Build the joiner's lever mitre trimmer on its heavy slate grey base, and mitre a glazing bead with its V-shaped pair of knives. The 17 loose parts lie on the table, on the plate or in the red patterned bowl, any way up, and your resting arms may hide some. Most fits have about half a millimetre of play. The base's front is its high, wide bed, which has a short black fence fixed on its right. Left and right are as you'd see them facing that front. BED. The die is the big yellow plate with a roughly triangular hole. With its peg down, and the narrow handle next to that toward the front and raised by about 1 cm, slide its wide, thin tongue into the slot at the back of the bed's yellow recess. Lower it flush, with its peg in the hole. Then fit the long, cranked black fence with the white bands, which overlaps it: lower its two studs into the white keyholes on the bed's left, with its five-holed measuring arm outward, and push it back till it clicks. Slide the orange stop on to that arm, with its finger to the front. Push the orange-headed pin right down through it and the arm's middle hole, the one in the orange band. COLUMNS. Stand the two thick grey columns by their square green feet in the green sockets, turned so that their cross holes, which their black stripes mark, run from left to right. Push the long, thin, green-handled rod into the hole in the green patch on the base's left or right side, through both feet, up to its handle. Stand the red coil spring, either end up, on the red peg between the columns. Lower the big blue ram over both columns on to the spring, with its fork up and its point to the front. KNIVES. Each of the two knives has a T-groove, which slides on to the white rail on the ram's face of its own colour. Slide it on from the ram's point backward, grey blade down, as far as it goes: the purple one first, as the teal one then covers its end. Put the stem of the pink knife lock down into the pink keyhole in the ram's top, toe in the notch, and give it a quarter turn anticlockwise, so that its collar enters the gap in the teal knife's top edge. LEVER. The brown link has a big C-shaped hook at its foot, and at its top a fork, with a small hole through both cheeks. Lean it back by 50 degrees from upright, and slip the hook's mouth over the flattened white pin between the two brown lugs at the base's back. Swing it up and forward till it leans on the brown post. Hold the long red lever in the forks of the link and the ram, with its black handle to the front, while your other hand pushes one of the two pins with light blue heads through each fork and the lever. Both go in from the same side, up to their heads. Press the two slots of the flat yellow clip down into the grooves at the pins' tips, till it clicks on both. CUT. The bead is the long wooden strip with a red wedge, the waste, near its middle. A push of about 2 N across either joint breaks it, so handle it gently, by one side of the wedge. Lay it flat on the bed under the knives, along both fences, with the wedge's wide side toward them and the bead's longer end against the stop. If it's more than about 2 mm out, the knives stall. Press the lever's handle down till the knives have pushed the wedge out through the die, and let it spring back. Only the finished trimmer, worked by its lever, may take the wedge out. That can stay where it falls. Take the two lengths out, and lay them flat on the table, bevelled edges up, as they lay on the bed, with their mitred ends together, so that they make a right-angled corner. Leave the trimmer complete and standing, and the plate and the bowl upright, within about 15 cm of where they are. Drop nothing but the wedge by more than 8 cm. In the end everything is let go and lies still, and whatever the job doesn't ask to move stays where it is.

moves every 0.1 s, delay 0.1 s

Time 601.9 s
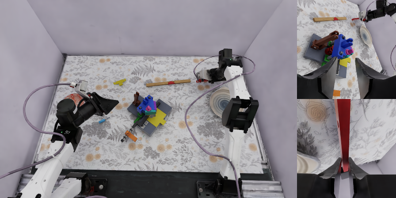C563 R602716395504594533487468594012 L464668337566517573560429463034

R500503499
R500503499
R500503499
R500503499
R500503499
R500503499
R500503499
R500503499
R500503499
R500503499
R500503499
R501503499
R496497496500502500490
R491491494500504500490
R488489490500508501490
R485482489502510501490
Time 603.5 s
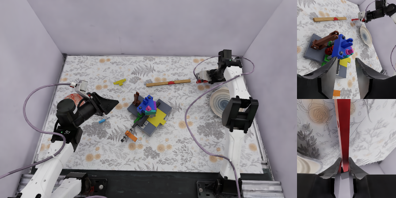C563 R603718394505595531489470595012 L464668337566517573560429463034

R481481486502513501490
R479482485503515501490
R479484485504517500490
R480488482503519500490
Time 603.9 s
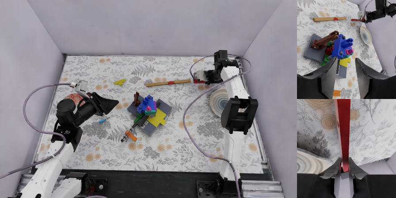C563 R598716389508595529499471596012 L464668337566517573560429463034

R480489480503521501490
R479489479504523501490
R478489477504525501490
R478488476504526500490
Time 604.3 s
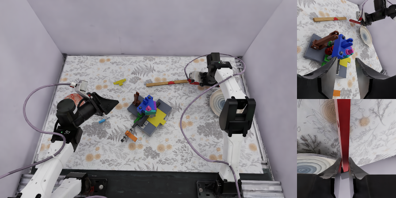C563 R591716382513596526516472595012 L464668337566517573560429463034

R477488475504527500490
R477489473503527500490
R477491469502528501490
R478491467501528500490
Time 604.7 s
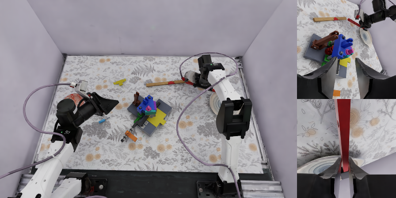C563 R584715376519595524537470588012 L464668337566517573560429463034

R478492464500528500490
R478492463500528500490
R479493462499528500490
R480492462499528500490
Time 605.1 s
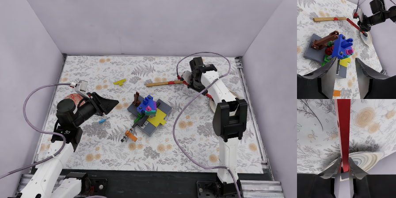C563 R576715369523595520557470576012 L464668337566517573560429463034

R481492463499527499490
R482493463499527499490
R482495464498525499490
R483496465498524499490
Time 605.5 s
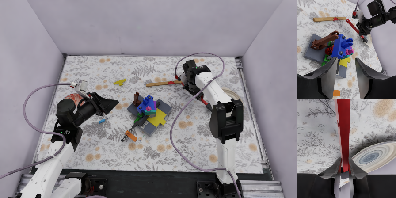C563 R569715361526595514574471561012 L464668337566517573560429463034

R485500466498522499490
R486503467498521499490
R488506470498519498490
R489507475499516499490
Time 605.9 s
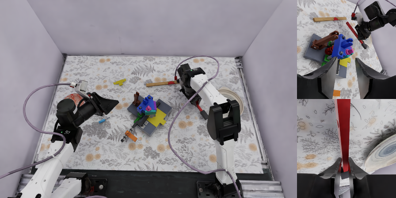C563 R564717354528596508585472545012 L464668337566517573560429463034

R492504481499512499490
R494505485499509499490
R494504490500507499490
R495505490500505499490
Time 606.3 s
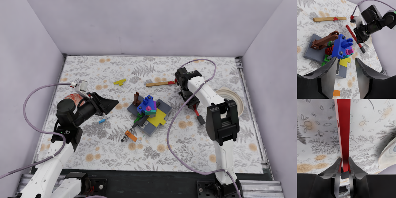C563 R561720350529596504589472535012 L464668337566517573560429463034

R495507490499504499490
R495506491499503499490
R496505494
R497507495
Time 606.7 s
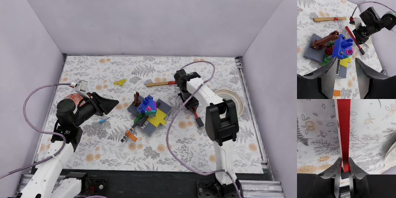C563 R561722348529596502590471532012 L464668337566517573560429463034

R498507495
R498507495
R498505495
R499505494
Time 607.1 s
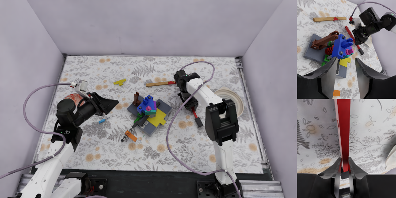C563 R560723348529596503591471531012 L464668337566517573560429463034

R499504494
R499504493
R499504493
R499504493
R499503494
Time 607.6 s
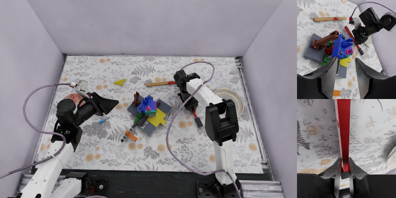C563 R560723348529596503591471530012 L464668337566517573560429463034

R500503496
R501502497
R502502497
R502502498
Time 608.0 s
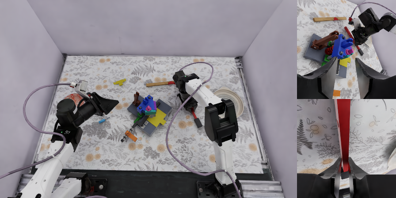C563 R559723347529596503591471531012 L464668337566517573560429463034

R502502498
R501501498
R501501498
R501501499
R501501498
R501501499
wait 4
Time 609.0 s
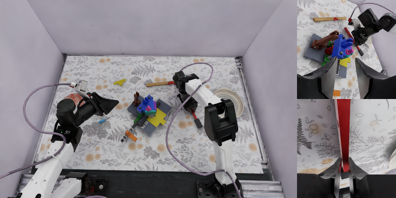C563 R560724347530595502591471531012 L464668337566517573560429463034

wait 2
R500500501
R500501501
R500502501
R500503501
R500504501
R500504501
R500504501
R500504501
R500504501
R500503501
R500503502
R500502502
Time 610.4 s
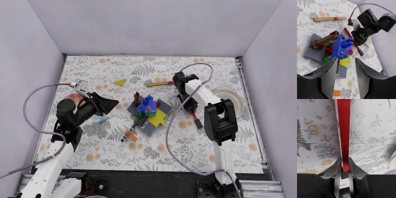C563 R560725347530595501590471531012 L464668337566517573560429463034

hold
hold
hold
R500500500500500500517
R500499499500500500517
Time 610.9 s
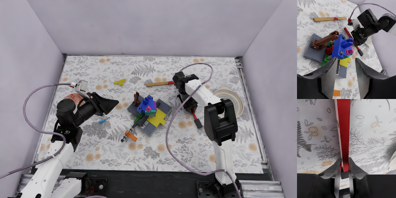C563 R560725347530595502590471531012 L464668337566517573560429463034

R500499499500500500515
hold
hold
R499498501
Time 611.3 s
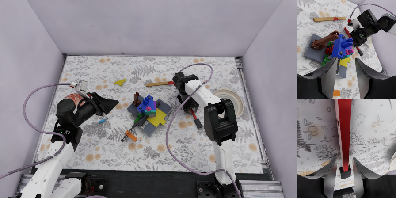C563 R560725347530595501590471531028 L464668337566517573560429463034

R499498501
R499498501
R499498501
R499498501
R499499501
R499498501
R499498501
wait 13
R499495500
R497491500
R496485500
R494480500
R494476498
R495474496
R497475494499501500500
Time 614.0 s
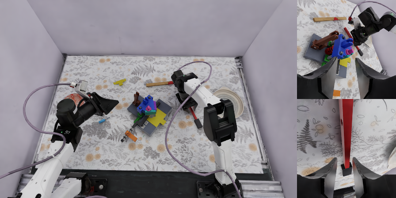C563 R558722348530595504590471531028 L464668337566517573560429463034

R498476494499501501500
R502479495501501503500
R504480498503502505500
R503480500505502507500
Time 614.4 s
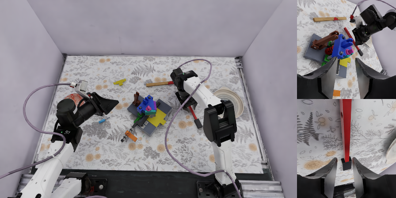C563 R557718348530595504591471530028 L464668337566517573560429463034

R503483500506502509500
R502488501507501511500
R503491504509501512500
R503492507512501514500
